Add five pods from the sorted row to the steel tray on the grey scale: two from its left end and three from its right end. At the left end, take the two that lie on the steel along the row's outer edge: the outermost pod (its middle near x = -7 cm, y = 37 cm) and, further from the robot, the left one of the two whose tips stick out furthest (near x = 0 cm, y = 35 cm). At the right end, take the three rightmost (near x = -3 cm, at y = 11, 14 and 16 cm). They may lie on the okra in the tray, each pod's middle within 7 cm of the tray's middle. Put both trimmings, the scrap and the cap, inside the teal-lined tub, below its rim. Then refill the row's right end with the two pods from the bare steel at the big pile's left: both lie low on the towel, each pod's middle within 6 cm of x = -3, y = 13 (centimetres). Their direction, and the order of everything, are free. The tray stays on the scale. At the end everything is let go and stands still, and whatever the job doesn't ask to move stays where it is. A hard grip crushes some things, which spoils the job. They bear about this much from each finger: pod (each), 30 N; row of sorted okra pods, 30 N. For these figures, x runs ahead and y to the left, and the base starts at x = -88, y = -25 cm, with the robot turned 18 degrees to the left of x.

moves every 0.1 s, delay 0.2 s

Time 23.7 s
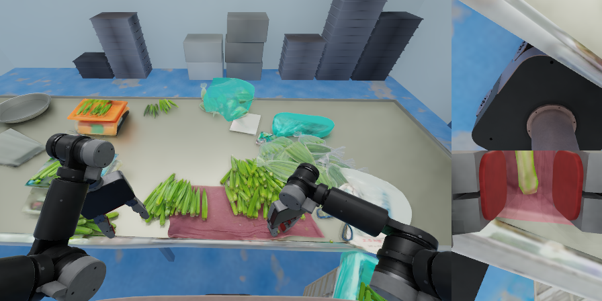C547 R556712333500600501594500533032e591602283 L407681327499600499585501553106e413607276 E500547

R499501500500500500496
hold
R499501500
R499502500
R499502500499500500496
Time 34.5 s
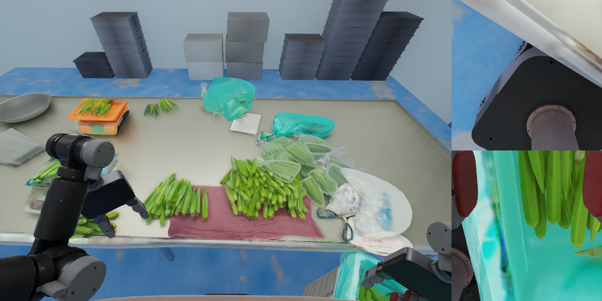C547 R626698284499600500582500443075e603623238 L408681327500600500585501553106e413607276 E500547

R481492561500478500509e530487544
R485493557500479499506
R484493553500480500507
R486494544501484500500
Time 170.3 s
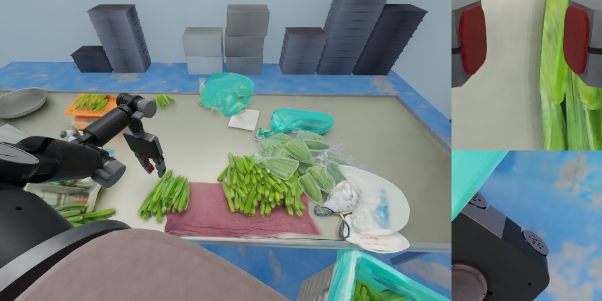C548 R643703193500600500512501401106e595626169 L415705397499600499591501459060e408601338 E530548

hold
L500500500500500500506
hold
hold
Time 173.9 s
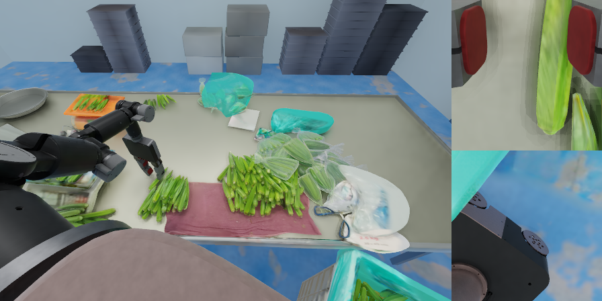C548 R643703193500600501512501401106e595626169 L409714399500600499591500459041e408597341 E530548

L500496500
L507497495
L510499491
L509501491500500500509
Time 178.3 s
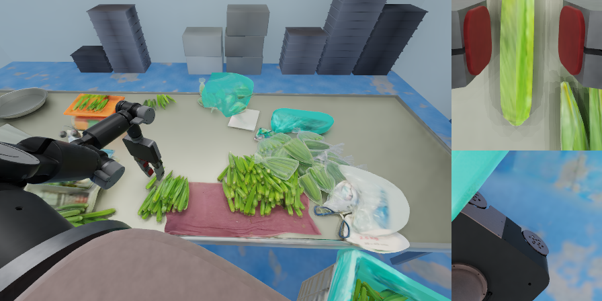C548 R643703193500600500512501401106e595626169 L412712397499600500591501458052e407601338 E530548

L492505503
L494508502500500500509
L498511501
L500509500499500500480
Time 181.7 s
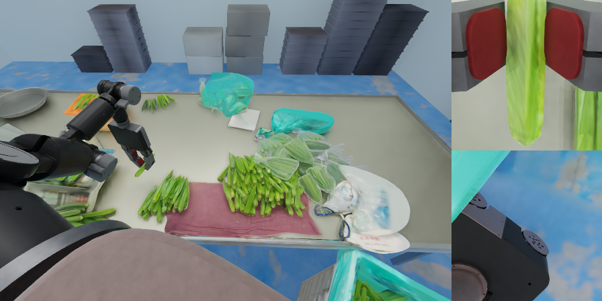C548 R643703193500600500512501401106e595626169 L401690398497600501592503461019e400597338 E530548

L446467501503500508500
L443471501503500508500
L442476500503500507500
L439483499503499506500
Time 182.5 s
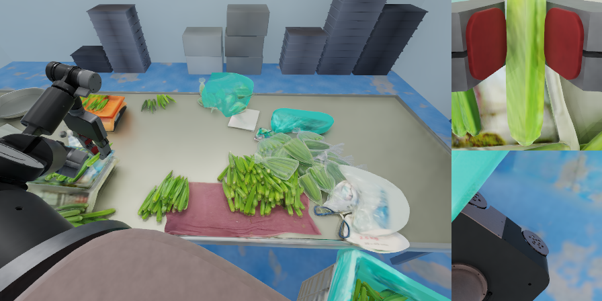C548 R643703193500600501512501401106e595626169 L353671399477597509589525462019e383590333 E530548

L438497499502499505500
L447499498501499505500
L458499498501499504500
L474507499
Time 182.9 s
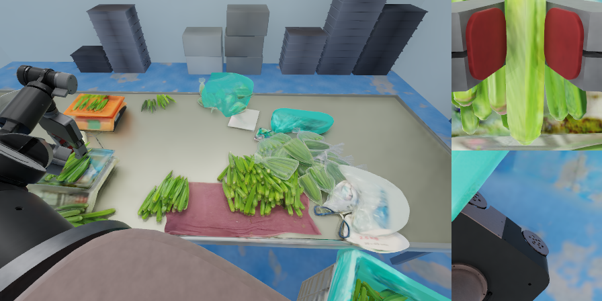C548 R643703193500600501512501401106e595626169 L327670399470595512588532464019e377585331 E530548

L487514499
L495516499
L499515499
L500508500
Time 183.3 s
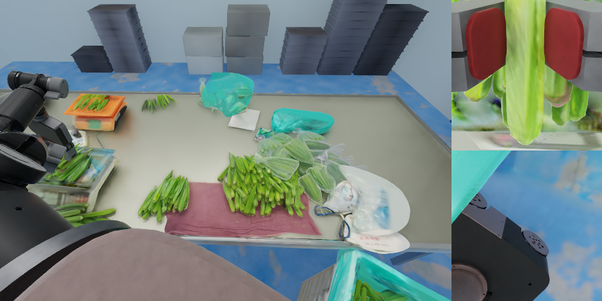C548 R643703193500600501512501401106e595626169 L319675399468594513587534465019e376583331 E530548

hold
hold
hold
L500498500501500500511
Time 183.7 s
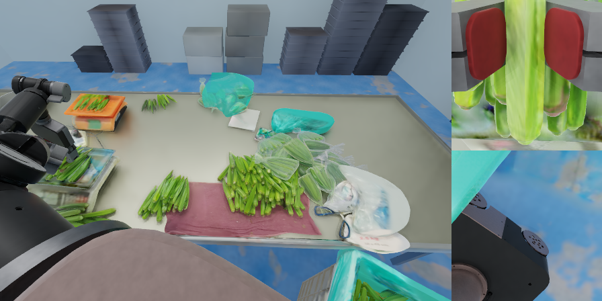C548 R643703193500600501512501401106e595626169 L319677399468594512587534464019e376584331 E530548

L500496500500500500511
L500496500500500500510
L500496500500500501513
L501498500
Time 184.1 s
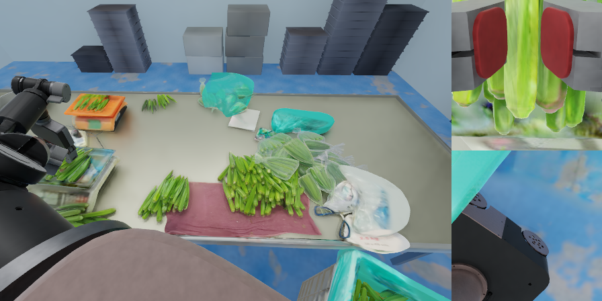C548 R643703193500600501512501401106e595626169 L320676398469594512587533464036e376585331 E530548

hold
L500500500500500500510
hold
hold
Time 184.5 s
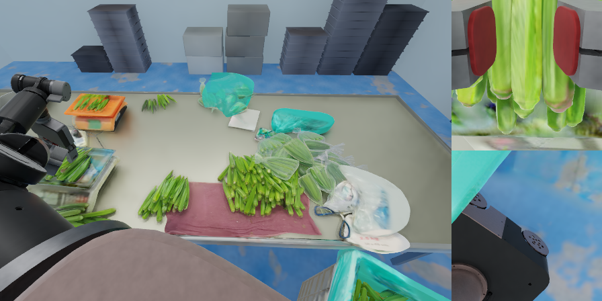C548 R643703193500600501512501401106e595626169 L320675399468594513587535464038e376585331 E530548

L500500500500500500508
L500500500500500500505
hold
hold
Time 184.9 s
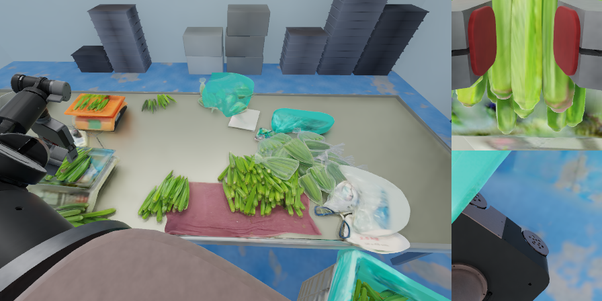C548 R643703193500600501512501401106e595626169 L320675399468594513587535464033e376585331 E530548

L500500501500500500511
hold
hold
L500500500500500500510
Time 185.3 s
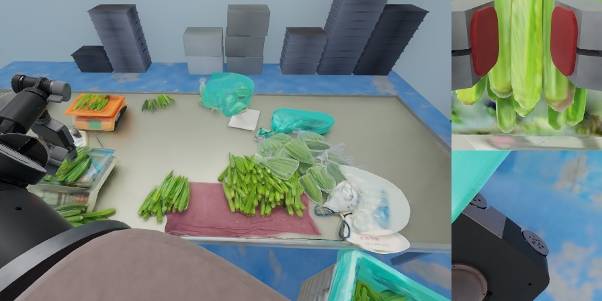C548 R643703193500600501512501401106e595626169 L319676398468594512587535464026e376585331 E530548

hold
hold
L500500500500500500509
L502491499500500500507
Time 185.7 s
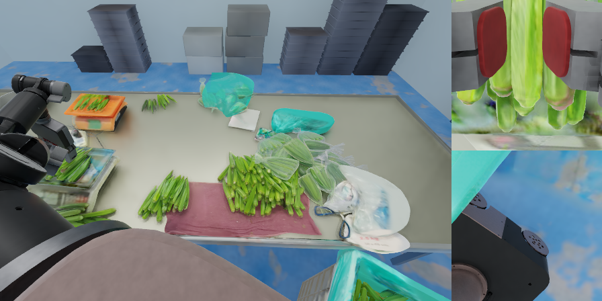C548 R643703193500600501512501401106e595626169 L319676398468594512587535464036e376585331 E530548

L505483498
L521485492500500499506
L535488486500500499508
L549497481500500498500
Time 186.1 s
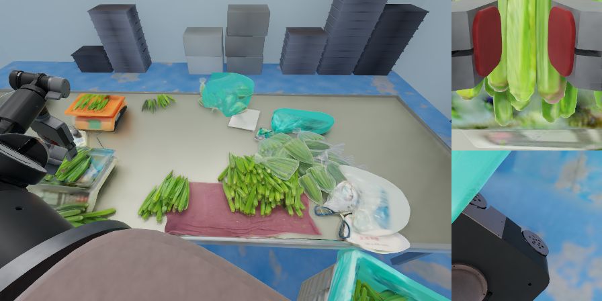C548 R643703193500600501512501401106e595626169 L323669397468594512587535464039e377588329 E530548

L557503478
L560506477499501498510
L561507478499501497500
L560509482499500497500
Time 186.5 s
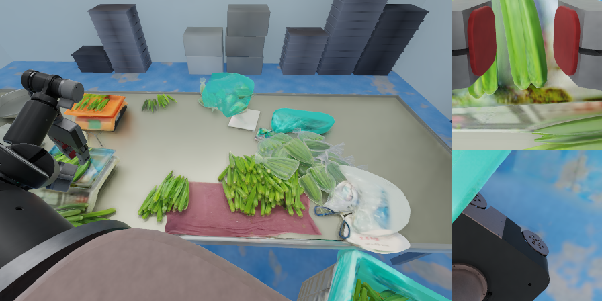C548 R643703193500600501512501401106e595626169 L347670388471595512588532464037e381599323 E530548

L560510484499501497510
L563512486499501496506
L563514488498500495500
L563516491498501494508
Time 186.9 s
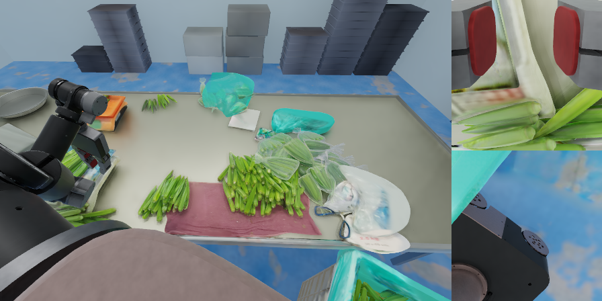C548 R643703193500600501512501401106e595626169 L372674379475596509589527464035e390609321 E530548

L562518492498501495512
L563518491498500495500
L564518492498501494505
L562518492498500494516
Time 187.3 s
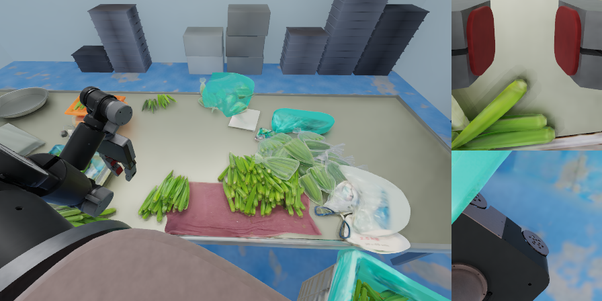C548 R643703193500600501512501401106e595626169 L399682375482598506591519463033e402614322 E530548

L563517492498500495500
L564517491498501495505
L564518491497501495508
L560517492497500495505
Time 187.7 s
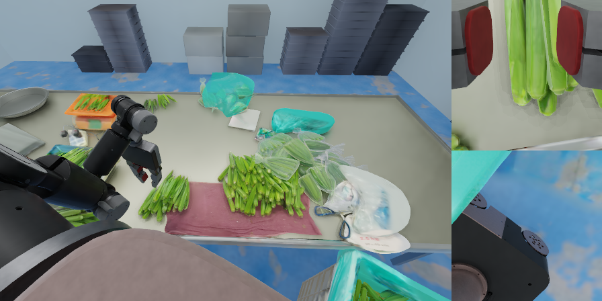C548 R643703193500600501512501401106e595626169 L426689371490599504592511463053e415618321 E530548

L558516492498500495500
L548513493499500496500e525502495
L539510494499500496509
L526507496499500497505
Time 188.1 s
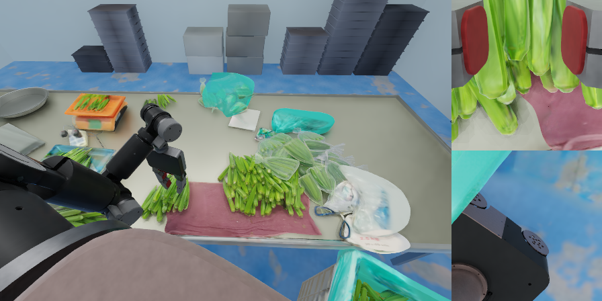C548 R643703193500600501512501401106e595626169 L449696368497600501593503463055e425618320 E530548

L516505497
L508502499500500500505
L502500499500500500509
L500500500
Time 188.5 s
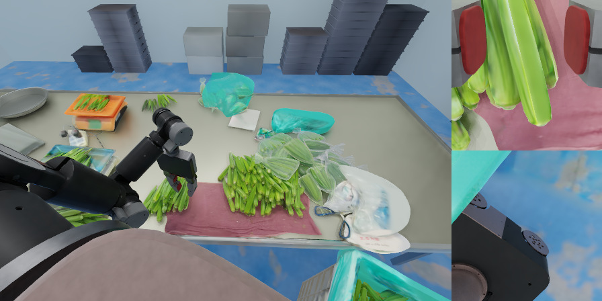C548 R643703193500600501512501401106e595626169 L457698367499600500593501463058e430619319 E530548

hold
L500500500500500500507
hold
hold
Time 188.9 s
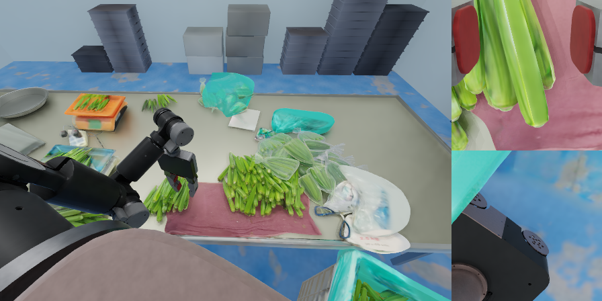C548 R643703193500600501512501401106e595626169 L457698367499600500593501463059e430619319 E530548

L500500500500500500505
L500500500500500500507
hold
hold
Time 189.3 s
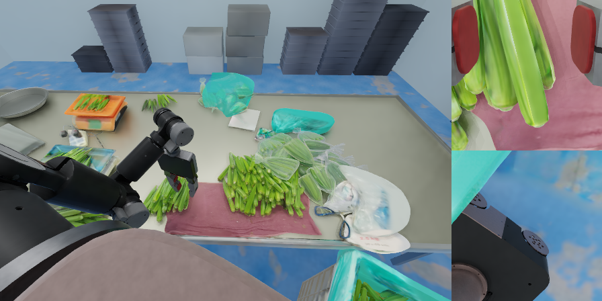C548 R643703193500600501512501401106e595626169 L457698367499600500593501463056e430619319 E530548

L500500500500500500508
hold
hold
hold
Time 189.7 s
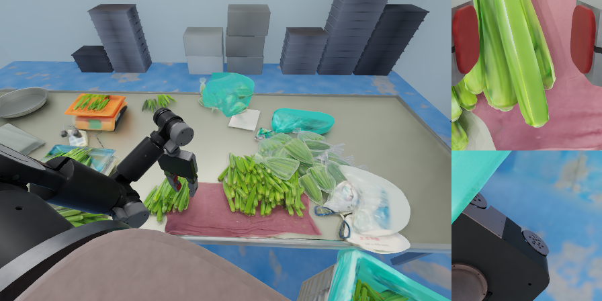C548 R643703193500600501512501401106e595626169 L457698367499600500593501463053e430618319 E530548

L500500500500500500508
hold
hold
L500500500500500500507
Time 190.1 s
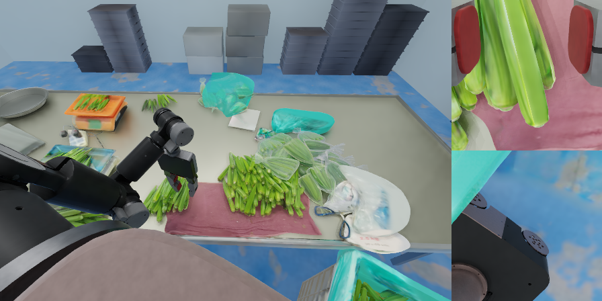C548 R643703193500600501512501401106e595626169 L457698367499600500593501463051e430618319 E530548

hold
hold
hold
L500500500500500500508
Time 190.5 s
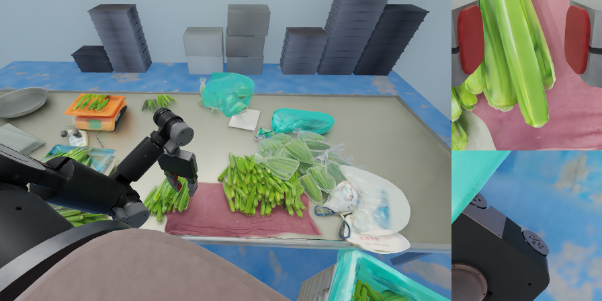C548 R643703193500600501512501401106e595626169 L457698367499600500593501463052e430618319 E530548

hold
hold
L500500500500500500508
hold
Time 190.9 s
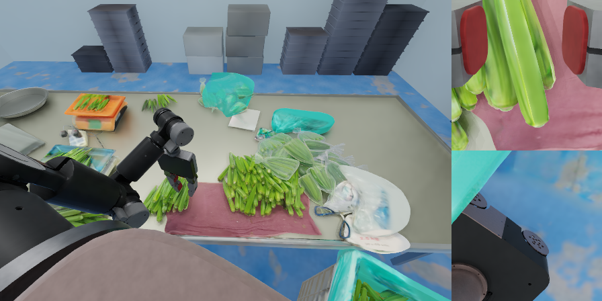C548 R643703193500600501512501401106e595626169 L457698367499600500593501463059e430619319 E530548

hold
L500500500500500500505
L500500500500500500507
hold
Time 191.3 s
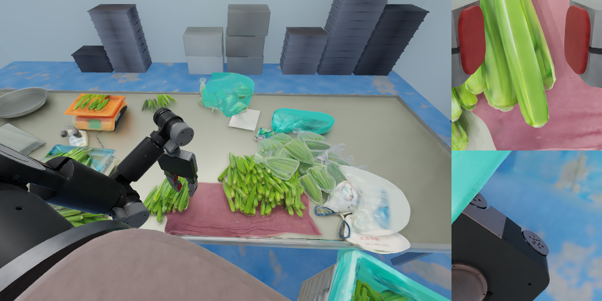C548 R643703193500600501512501401106e595626169 L457698367499600500593501463060e430619319 E530548

hold
L500500500500500500509
hold
hold
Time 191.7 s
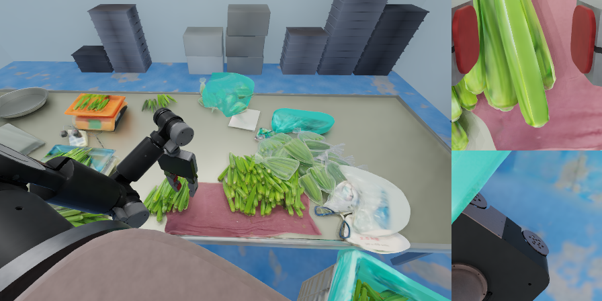C548 R643703193500600501512501401106e595626169 L457698367499600500593501463058e430618319 E530548

L500500500500500500506
hold
hold
hold
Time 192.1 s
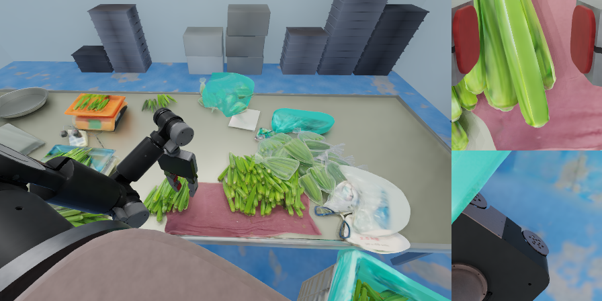C548 R643703193500600501512501401106e595626169 L457698367499600500593501463055e430618319 E530548

L500500500500500500508
hold
hold
L500500500500500500505
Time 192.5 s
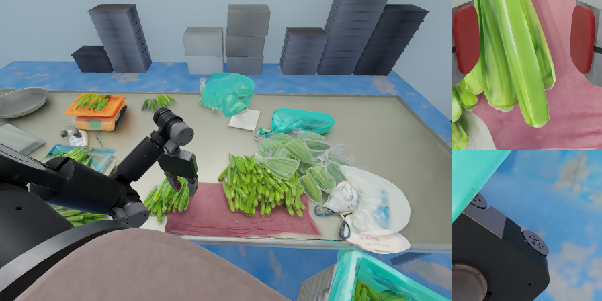C548 R643703193500600501512501401106e595626169 L457698367499600500593501463052e430618319 E530548

L500500500500500500507
hold
hold
L500500500500500500509
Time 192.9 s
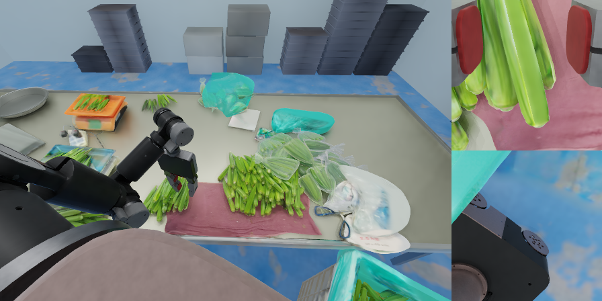C548 R643703193500600501512501401106e595626169 L457698367499600500593501463049e430618319 E530548

hold
hold
hold
L500500500500500500508
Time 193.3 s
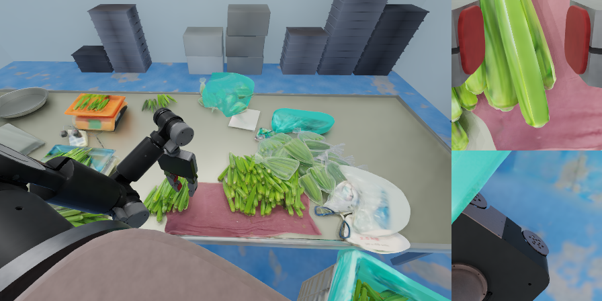C548 R643703193500600501512501401106e595626169 L457698367499600500593501463051e430618319 E530548

hold
hold
L500500500500500500506
L500500500500500500505
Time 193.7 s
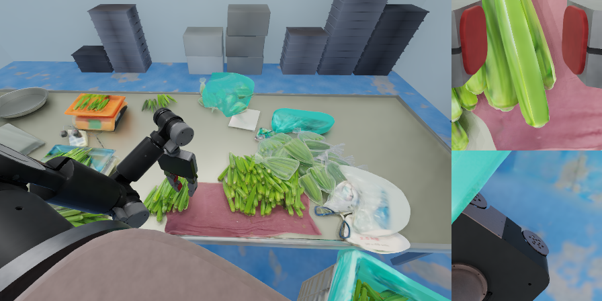C548 R643703193500600501512501401106e595626169 L457698367499600500593501463057e430618319 E530548

hold
hold
L500500500500500500509
hold
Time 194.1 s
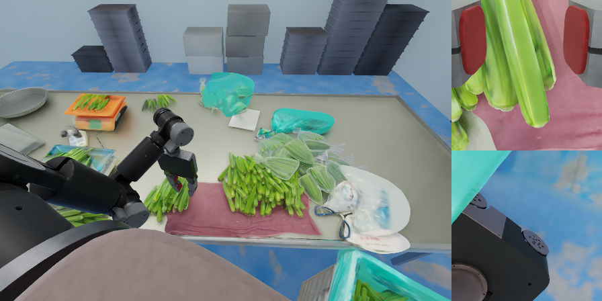C548 R643703193500600501512501401106e595626169 L457698367499600500593501463060e430618319 E530548

hold
L500500500500500500505
hold
hold
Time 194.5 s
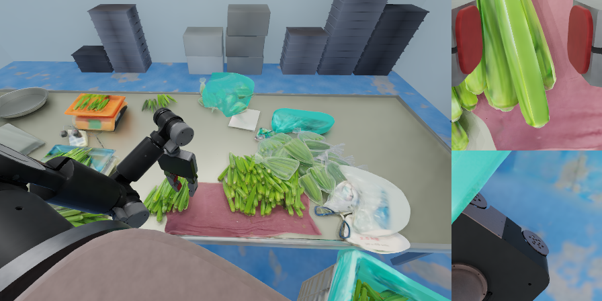C548 R643703193500600501512501401106e595626169 L457698367499600500593501463060e430618319 E530548

hold
L500500500500500500508
hold
hold
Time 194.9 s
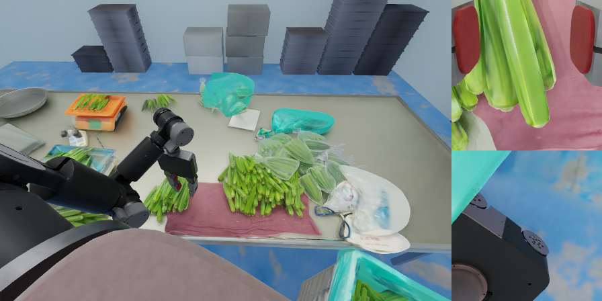C548 R643703193500600501512501401106e595626169 L457698367499600500593501463060e430618319 E530548

L500500500500500500505
L500500500500500500506
hold
hold
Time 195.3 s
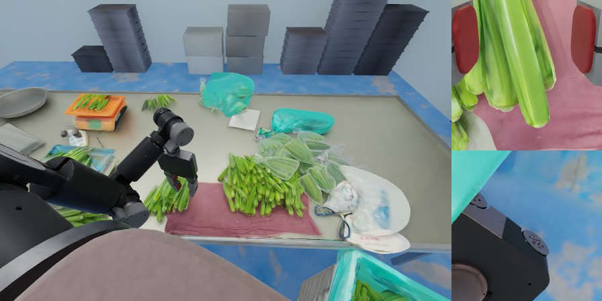C548 R643703193500600501512501401106e595626169 L457698367499600500593501463055e430618319 E530548

L500500500500500500509
hold
hold
L500500500500500500505
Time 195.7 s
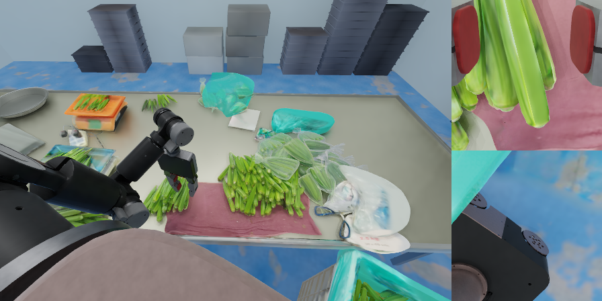C548 R643703193500600501512501401106e595626169 L457698367499600500593501463052e430618319 E530548

L500500500500500500508
hold
hold
L500500500500500500507
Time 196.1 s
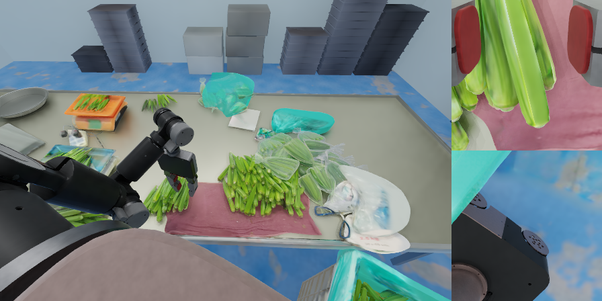C548 R643703193500600501512501401106e595626169 L457698367499600500593501463050e430618319 E530548

hold
hold
hold
L500500500500500500507
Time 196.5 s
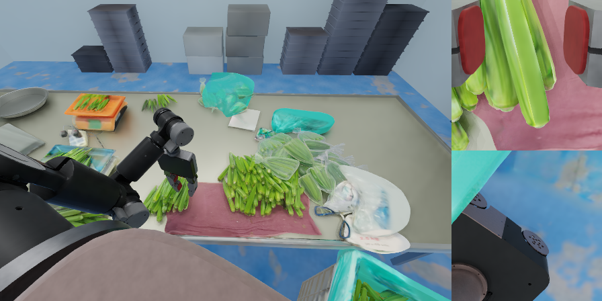C548 R643703193500600501512501401106e595626169 L457698367499600500593501463053e430618319 E530548

hold
hold
L500500500500500500508
hold
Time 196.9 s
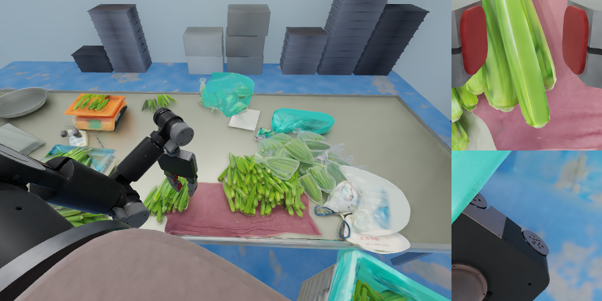C548 R643703193500600501512501401106e595626169 L457698367499600500593501463058e430618319 E530548

hold
hold
L500500500500500500507
hold
